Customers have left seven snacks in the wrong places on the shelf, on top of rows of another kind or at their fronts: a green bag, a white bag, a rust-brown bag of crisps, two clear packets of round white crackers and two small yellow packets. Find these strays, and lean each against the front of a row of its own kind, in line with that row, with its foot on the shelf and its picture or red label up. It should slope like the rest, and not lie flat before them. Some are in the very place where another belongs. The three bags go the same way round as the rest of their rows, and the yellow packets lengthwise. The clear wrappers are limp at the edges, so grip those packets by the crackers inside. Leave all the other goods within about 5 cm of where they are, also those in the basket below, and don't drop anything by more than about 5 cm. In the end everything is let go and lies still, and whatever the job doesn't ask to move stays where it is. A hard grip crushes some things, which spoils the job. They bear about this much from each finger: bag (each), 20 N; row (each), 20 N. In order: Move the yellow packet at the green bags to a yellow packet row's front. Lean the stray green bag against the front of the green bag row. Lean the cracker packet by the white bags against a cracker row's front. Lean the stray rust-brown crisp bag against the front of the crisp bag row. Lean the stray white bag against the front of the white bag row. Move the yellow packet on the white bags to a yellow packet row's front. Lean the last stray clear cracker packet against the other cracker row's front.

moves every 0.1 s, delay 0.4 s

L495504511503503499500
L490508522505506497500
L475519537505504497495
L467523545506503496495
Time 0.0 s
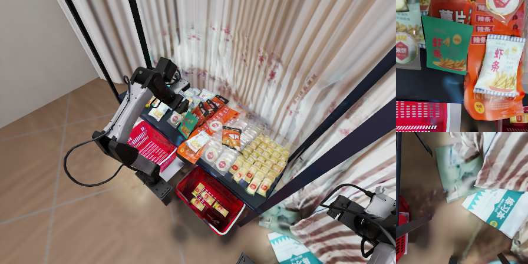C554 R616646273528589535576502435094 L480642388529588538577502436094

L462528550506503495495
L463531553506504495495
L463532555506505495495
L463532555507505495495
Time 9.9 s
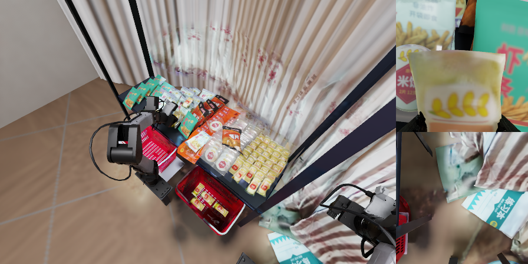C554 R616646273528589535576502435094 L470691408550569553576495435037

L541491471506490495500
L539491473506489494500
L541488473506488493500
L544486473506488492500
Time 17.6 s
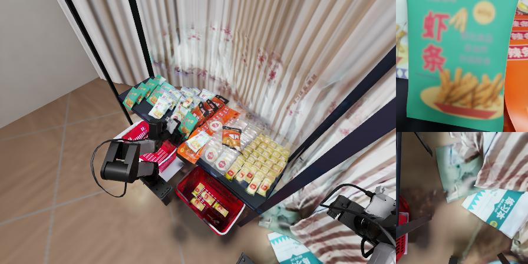C554 R616646273528589535576502435094 L475700396558547567574503433093

L504489505506504498500
L504490505505503498500
L503492503504503499500
L502494503502502499500
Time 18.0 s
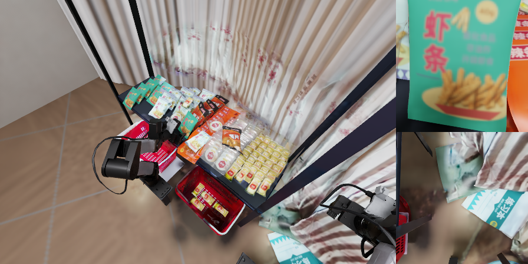C554 R616646273528589535576502435094 L475700397558546567574504433093

L501496502
L500497502
hold
hold
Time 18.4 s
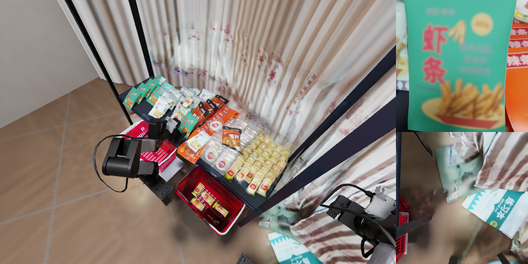C554 R616646273528589535576502435094 L476698397561543566572505431093

hold
hold
hold
hold
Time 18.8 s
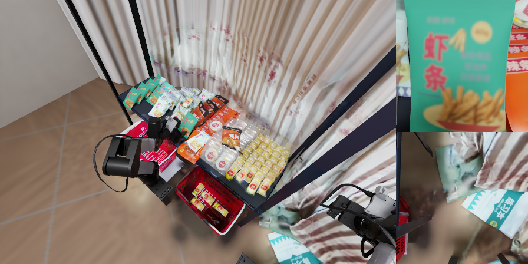C554 R616646273528589535576502435094 L476697398562542566571506430093

hold
L500502499
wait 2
L507499508499501501500
L514495517499503501500
L520491526499505501500
L524490529499506502500
L521500525497505502500
L517510519495504503500
L509526508491502503500
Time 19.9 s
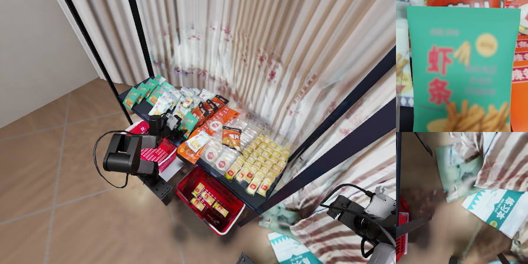C554 R616646273528589535576502435094 L479695402563542565570506429093

L505533501489501504500
L503531498490500504500
L503527497492500503500
L503522498494500503500
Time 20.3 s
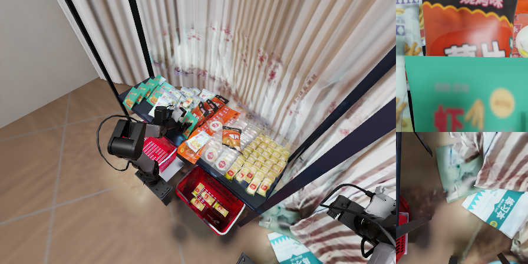C554 R616646273528589535576502435094 L485693411567544561566505425093

L501525497493500503500
L500524497493499503500
L499522496494499504500
L497520496495498504495
